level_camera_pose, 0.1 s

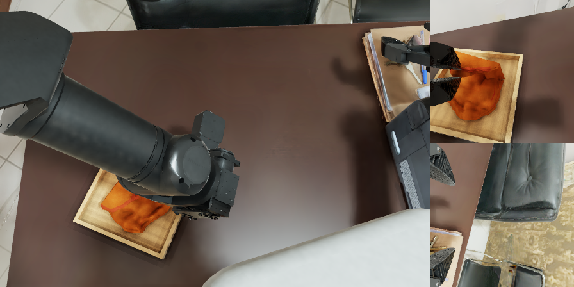R 373 635 463, -27 59 76, 94 0 33, 92. L -145 737 158, -57 81 14, 78 59 -20, 9. Camera 831, 0 94 33, 100 0 0
R593659366473559576594500533092 L464684289443581514578559480009

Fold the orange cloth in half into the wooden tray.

L465685289442580514578560481000
